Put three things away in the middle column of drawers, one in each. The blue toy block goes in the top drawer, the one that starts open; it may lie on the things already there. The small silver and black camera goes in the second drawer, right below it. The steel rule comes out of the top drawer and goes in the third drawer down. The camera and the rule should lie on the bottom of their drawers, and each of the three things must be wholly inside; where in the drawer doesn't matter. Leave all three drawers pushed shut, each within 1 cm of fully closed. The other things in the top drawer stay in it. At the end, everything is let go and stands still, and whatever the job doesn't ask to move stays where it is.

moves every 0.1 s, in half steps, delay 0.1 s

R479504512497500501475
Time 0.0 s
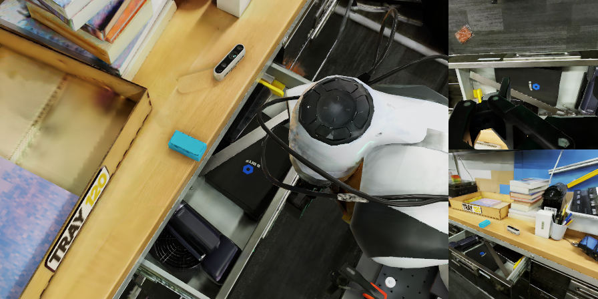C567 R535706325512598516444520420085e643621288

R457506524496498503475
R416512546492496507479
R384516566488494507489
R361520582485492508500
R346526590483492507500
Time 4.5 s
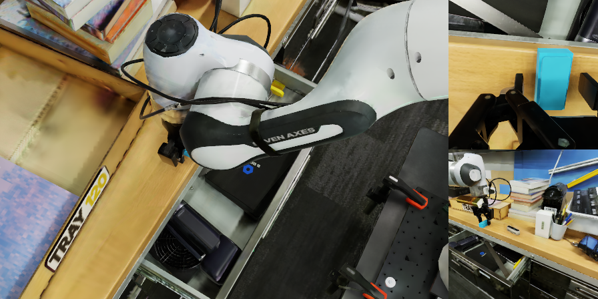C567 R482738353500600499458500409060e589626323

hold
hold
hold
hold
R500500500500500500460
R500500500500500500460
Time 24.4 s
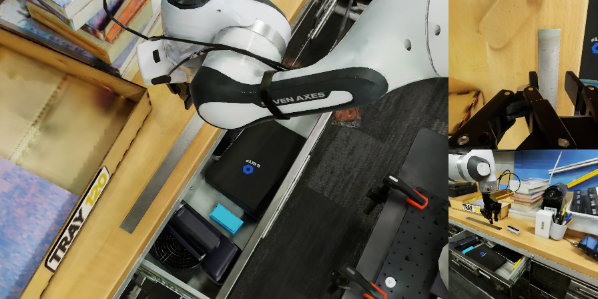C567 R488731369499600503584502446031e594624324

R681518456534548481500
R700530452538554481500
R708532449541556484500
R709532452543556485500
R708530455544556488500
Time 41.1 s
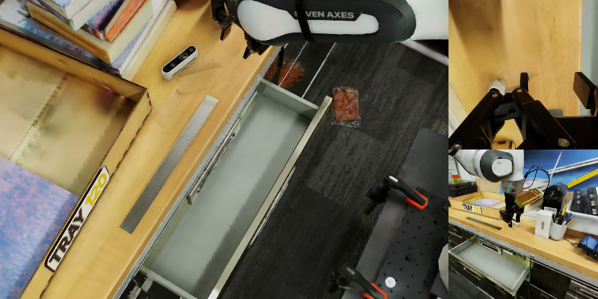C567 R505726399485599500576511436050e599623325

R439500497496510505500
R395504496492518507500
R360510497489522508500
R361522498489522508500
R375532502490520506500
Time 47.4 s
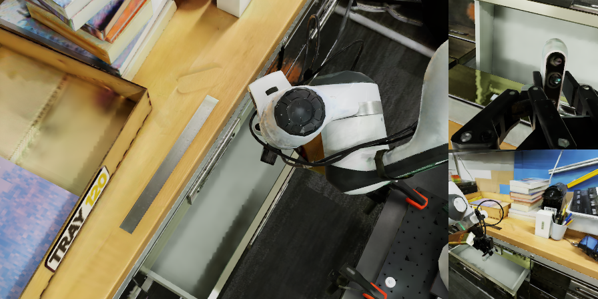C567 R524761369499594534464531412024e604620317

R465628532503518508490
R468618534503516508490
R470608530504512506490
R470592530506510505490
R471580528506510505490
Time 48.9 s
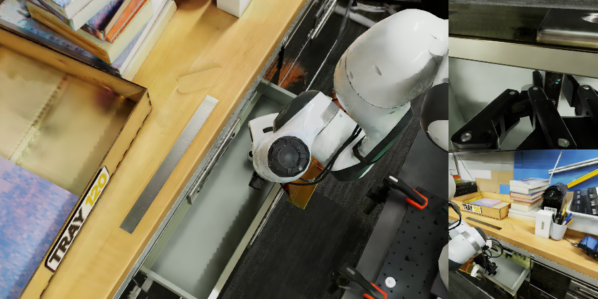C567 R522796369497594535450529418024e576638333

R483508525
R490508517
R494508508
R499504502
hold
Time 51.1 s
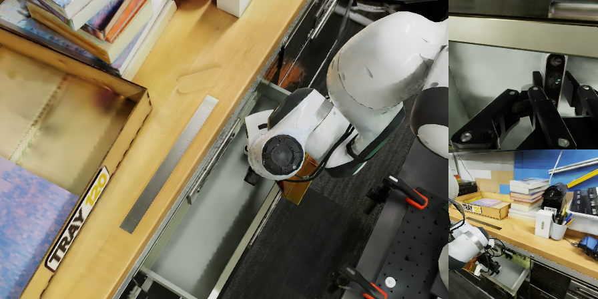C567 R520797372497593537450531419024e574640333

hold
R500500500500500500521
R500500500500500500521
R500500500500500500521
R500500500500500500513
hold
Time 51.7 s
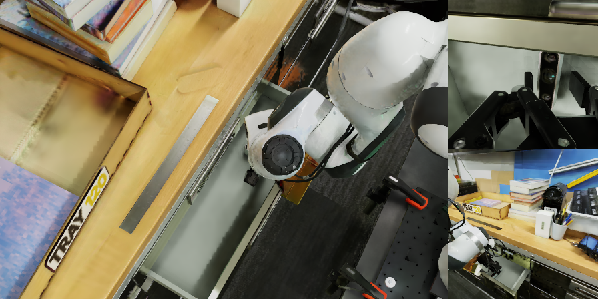C567 R520797373497593537450531419042e574640333

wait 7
R501472498
R504442497
R506396496
R512358494
R521354492499496497485
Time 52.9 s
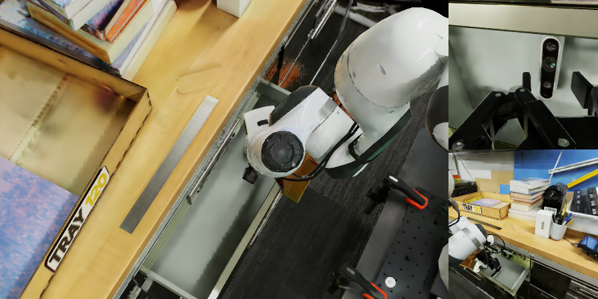C567 R519790373497592538449531420045e578635331

R530366488500492496485
R551408478499482488488
R563448470499472484500
R581478461499458475500
R592494456499448469500
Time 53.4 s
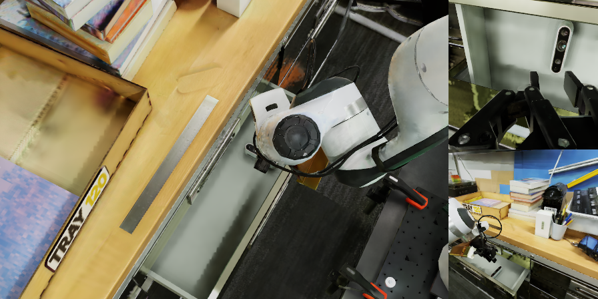C567 R523772371497592539457534417030e594624324

R599498455501440465500
R601494455503434466500
R594490461502436468500
R588488465503440470500
R568494473502450477500
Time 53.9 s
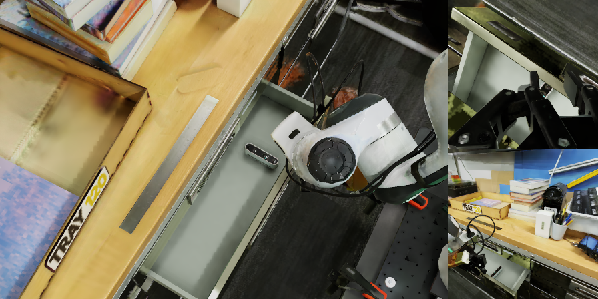C567 R541773363503592540497540408030e603620319

R552502479502458481500
R530542488502470487500
R513578495502480492500
R496604503499490497500
R482620505
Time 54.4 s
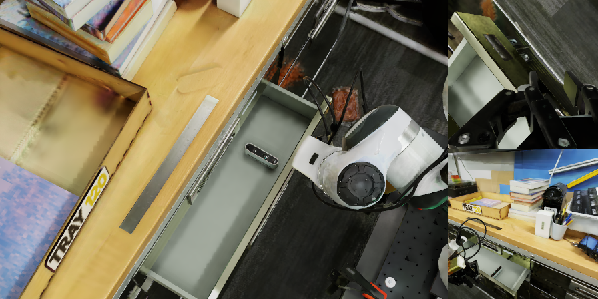C567 R553777358504589545527542413030e605620318

R464606511496502503500
R452588517498502504500
R443562522502502505500
R440542524505502507500
R440528524507502508500
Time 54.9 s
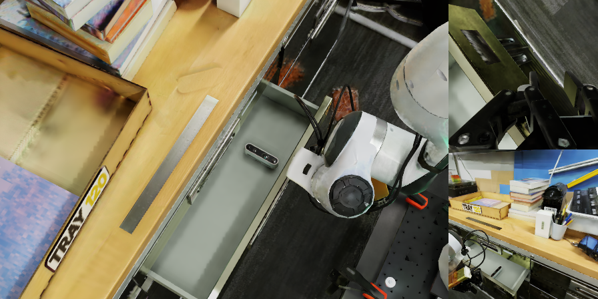C567 R550790361503589546528544414030e590627327

R440522524509500509500
R431520529513500511500
R421522535515500514500
R403524545521498517500
R385524556524498518500
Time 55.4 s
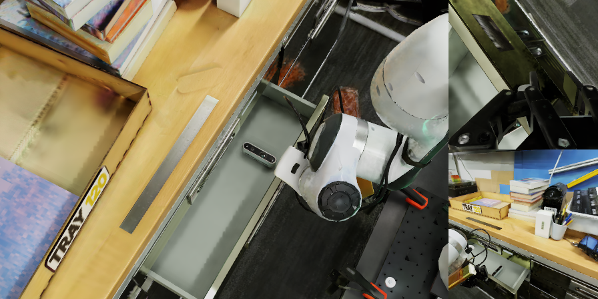C567 R543791366498585553525552418030e585630329

R372524563528498520500
R369524566528496520500
R369524566527496522500
R372524563527496522500
R390524554523498518500
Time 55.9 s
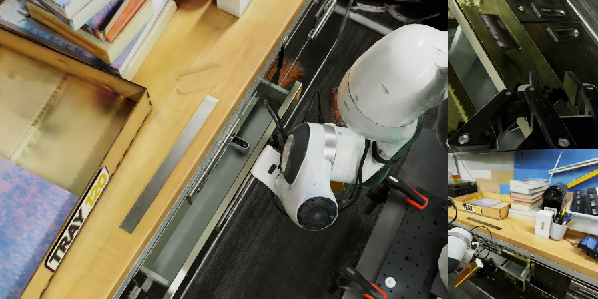C567 R528792375490575565521566428030e577636330

R407524542517498515500
R434522526511498510500
R456522512504498506500
R471522504
R480520499
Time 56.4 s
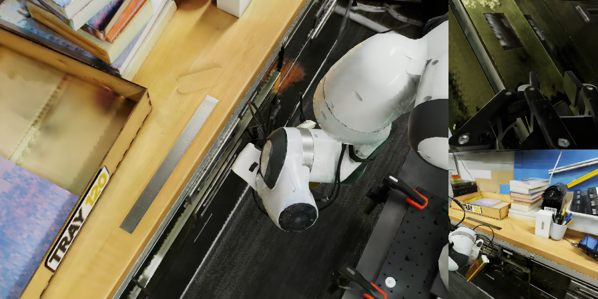C567 R516793382483566573516575436030e570642331

R481520498
R481520498
R483518498
R485514499
R488510501
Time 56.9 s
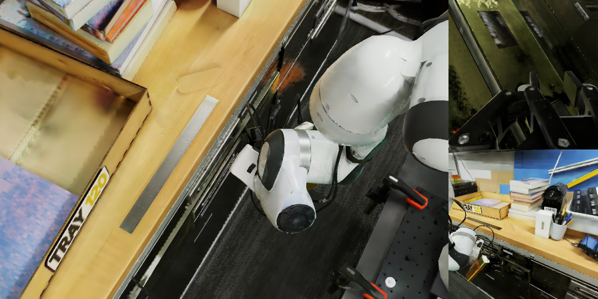C567 R514794382483566573515575436030e569643332

R492506503
R496504503
hold
hold
hold
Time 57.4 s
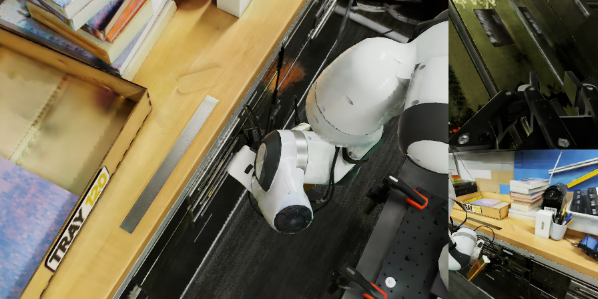C567 R513795382483566573515575436030e568644332

hold
R506510474
R513520446
R498546406504502500500
R488568377511506501500
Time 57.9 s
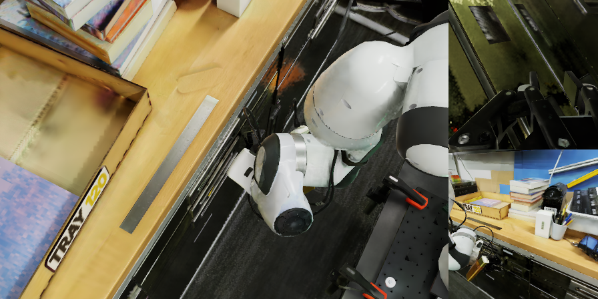C567 R512797379481566573515575436030e566646330

R475586357517512502500
R463600351520514501500
R462600366520514501500
R467594389519516498500
R475576432514516498500
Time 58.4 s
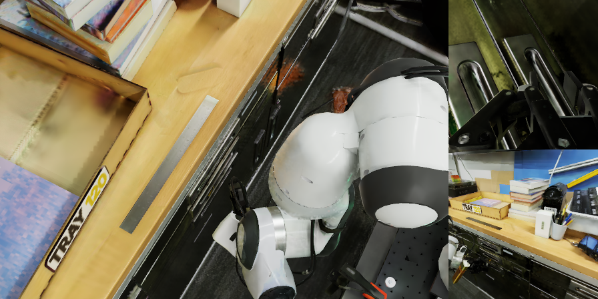C567 R504808356480559578512581442030e554657320

R478558467509514495500
R480538499504512495500
R485522517503512495500
R492512521502510492500
R499508520501510489500
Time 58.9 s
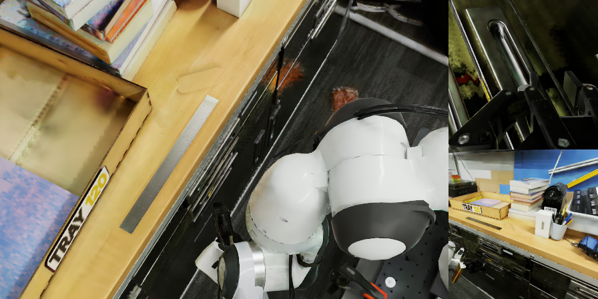C567 R495819348481554582508584447030e547672314

R506508516501508489500
R508508515499508488500
R507506512501508489500
R506504514501508489500
R506502514500508491500
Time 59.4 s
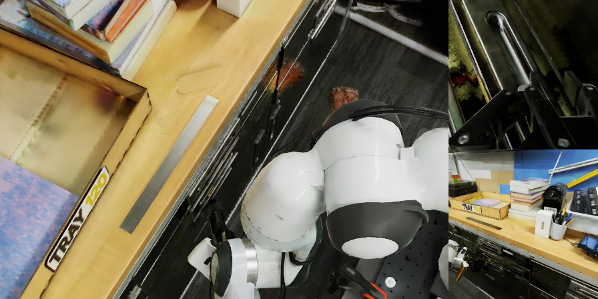C567 R492820350481553583507585447030e546675315

R506500514500506491500
R507498512498506490500
R505498513499506488500
R505498513499506488500
R505498513500506491500
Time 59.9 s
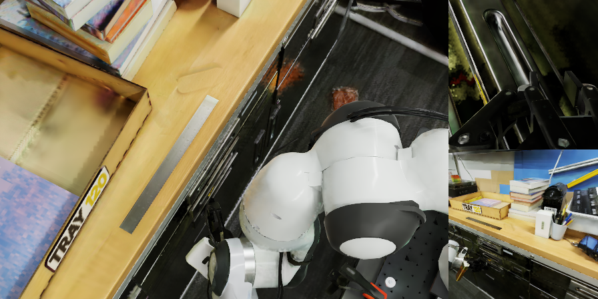C567 R491821350482553583507585447030e546676315

R505498513500506491500
R505498513500506491500
R505498513500506491500
R505498513500506491500
R505498513500506491500
R505498513500506491500
R505498513500506491500
R505498513500506491500
R505498513500506491500
R505498513500506491500
R505498513500506491500
R507510512500506491500
R507524512500506491500
R516528508500506491500
R523530502500506491500
R535532497498506490500
R545534490497506492500
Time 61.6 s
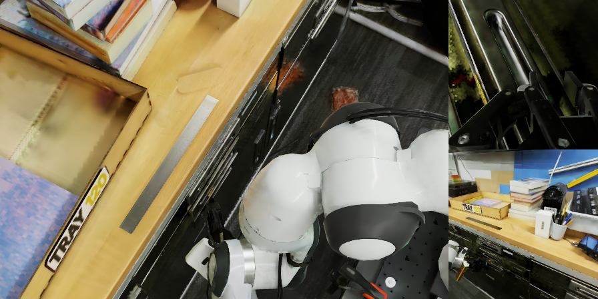C567 R491821350482552583507585448030e545676314

R554536484495506491500
R564538477495506491500
R576540472495506491500
R584540467495506491500
R598540458494506490500
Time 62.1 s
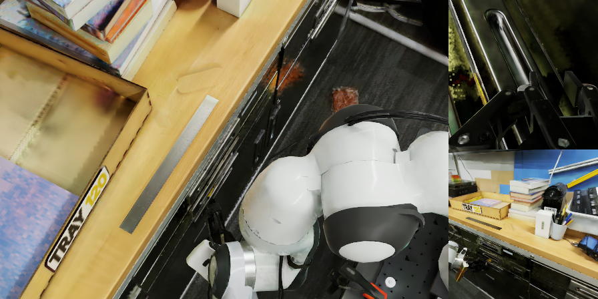C567 R491821350482551584507586449030e545677314

R609538453494506490500
R620534444492506489500
R631532441489506490500
R632528437487508489500
R631526439487508489500
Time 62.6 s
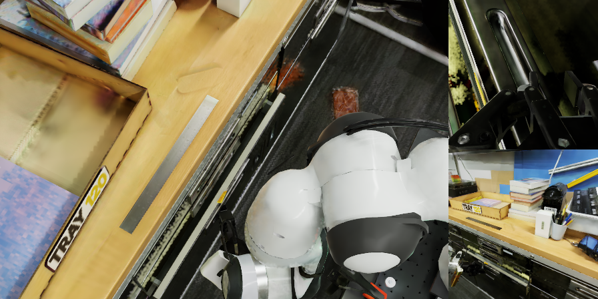C567 R499821346481548585507587452030e545676310

R623524443488508488500
R614522448488508488500
R593510449492510489500
R578500449494510490500
R565494443492510489500
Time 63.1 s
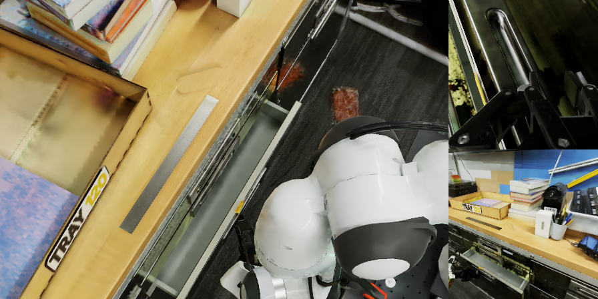C567 R508821340480549585507587451030e546673308

R556488438488506488500
R551478445488498479500
R546462464489490472500
R543446481491482463500
R540434490489476457500
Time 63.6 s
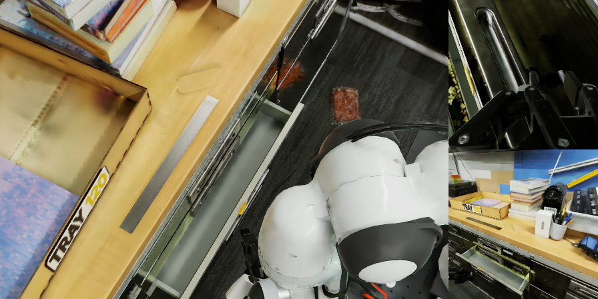C567 R511821332481554582514584448030e547671307

R538434494490476460470
R538438498490478462470
R538442500490478464474
R534448499490478466484
R532440498490470460493
